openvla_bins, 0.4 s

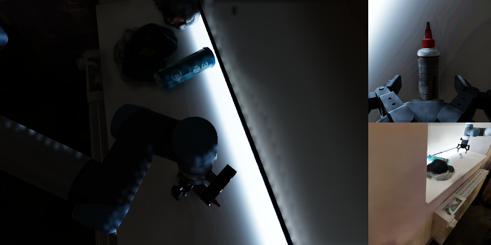R 29 158 643, 3 46 89, -68 66 -31, 85. Camera 702, 0 -45 -89

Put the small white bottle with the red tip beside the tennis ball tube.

128 130 133 127 125 128 255
